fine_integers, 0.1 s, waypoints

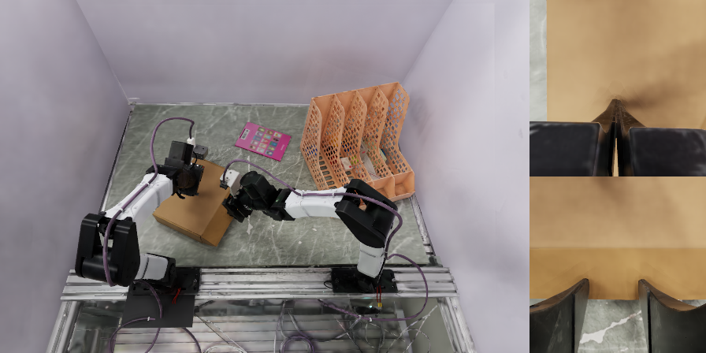R 239 110 57, 34 73 -60, 91 -42 0, 55. L 287 243 81, 49 -12 -86, -28 -96 -2, 0. Camera -186 43 943, 52 -4 -85, -1 -100 4
23924,11009,5670,-20627,-13107,-10300,5545,28683,24258,8106,29499,-4360,8045,0

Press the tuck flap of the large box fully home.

24417,11674,4900,-20646,-13071,-10354,5558,28309,24397,6979,29431,-4255,7658,0
